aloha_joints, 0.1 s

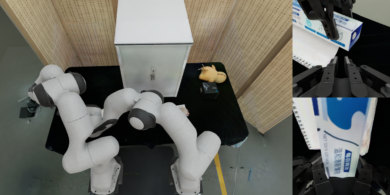R joints 49 54 23 -88 -47 160 135, 271 493 55, 16 41 -90, -97 -13 -23, 58. L joints 23 44 19 -102 -10 98 145, 332 541 27, -56 -45 -69, -62 78 0, 15. Camera -194 2 1182, 52 0 -86, 1 -100 1
[0.407, 0.771, 0.332, -1.786, -0.177, 1.702, 2.530, 0.17, 0.856, 0.944, 0.400, -1.527, -0.813, 2.793, 2.356, 0.68]

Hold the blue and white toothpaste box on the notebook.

[0.381, 0.713, 0.339, -1.883, -0.169, 1.762, 2.525, 0.04, 0.856, 0.944, 0.400, -1.527, -0.813, 2.793, 2.356, 0.68]
